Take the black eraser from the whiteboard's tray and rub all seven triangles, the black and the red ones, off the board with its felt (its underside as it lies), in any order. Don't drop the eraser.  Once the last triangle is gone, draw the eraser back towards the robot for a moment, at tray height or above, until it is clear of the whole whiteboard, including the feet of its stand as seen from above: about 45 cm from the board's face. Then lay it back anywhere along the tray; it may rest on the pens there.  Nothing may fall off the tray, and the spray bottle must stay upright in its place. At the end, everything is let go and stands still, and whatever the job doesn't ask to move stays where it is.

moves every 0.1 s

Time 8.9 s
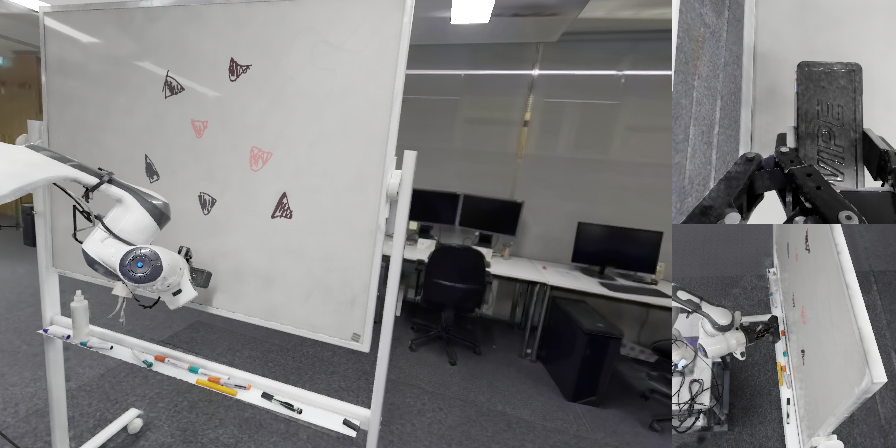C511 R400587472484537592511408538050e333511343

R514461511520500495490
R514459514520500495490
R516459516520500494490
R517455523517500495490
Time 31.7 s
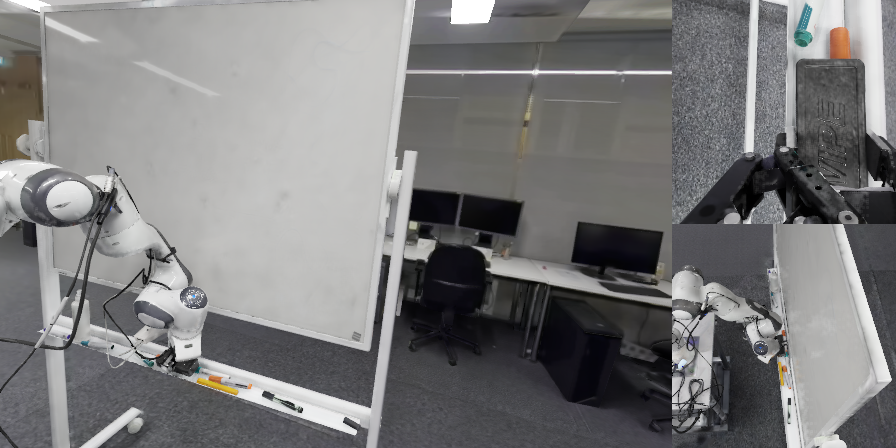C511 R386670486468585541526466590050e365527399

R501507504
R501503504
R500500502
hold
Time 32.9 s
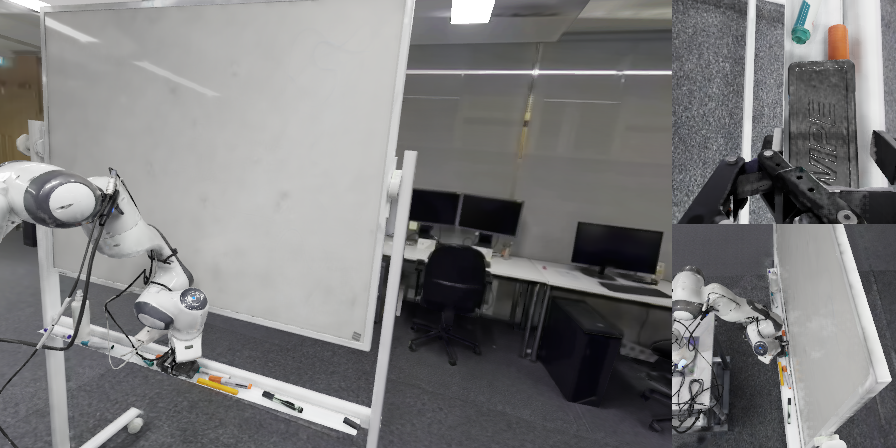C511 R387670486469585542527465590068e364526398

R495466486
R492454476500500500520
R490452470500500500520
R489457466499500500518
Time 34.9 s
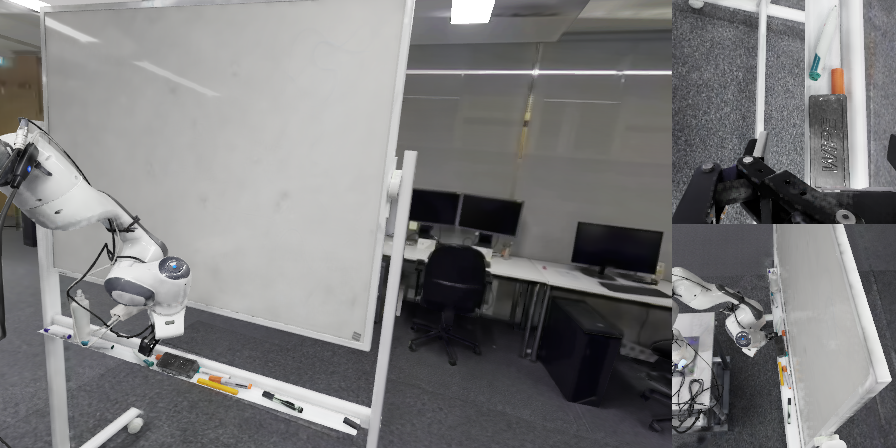C511 R382645470468585542527466590088e349512373

hold
hold
hold
hold
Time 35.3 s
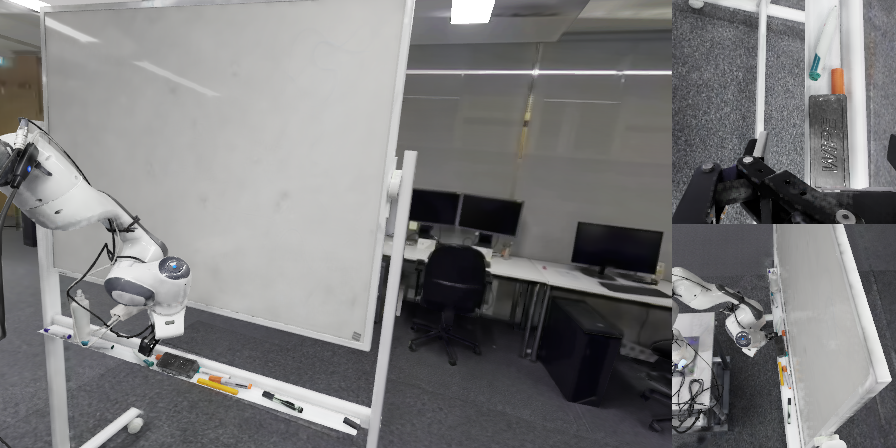C511 R382645470468585542527466590088e349512373

done
